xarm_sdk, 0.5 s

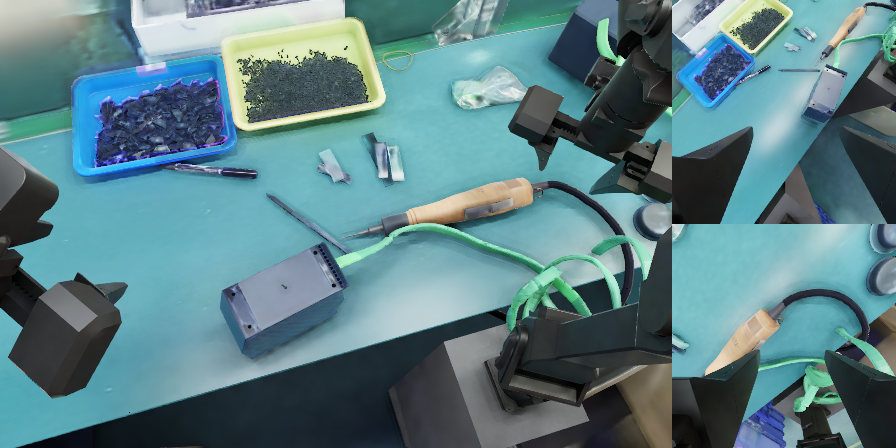R 203 -427 122, -4 2 -100, -72 -69 1, 60. L 173 89 301, 30 -39 -87, -79 -61 0, 79. Camera -3 -66 683, 37 -11 -92, -28 -96 1
right.set_servo_cartesian([203.4, -427.4, 122.2, 179.4, 2.4, -46.5])
right.set_gripper_position(597)
left.set_servo_cartesian([173.1, 89.0, 301.2, 180.0, -29.4, -52.4])
left.set_gripper_position(783)

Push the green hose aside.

right.set_servo_cartesian([221.1, -391.1, 105.8, 178.7, 2.0, -67.4])
right.set_gripper_position(595)
left.set_servo_cartesian([173.1, 89.1, 301.3, 180.0, -29.3, -52.3])
left.set_gripper_position(779)
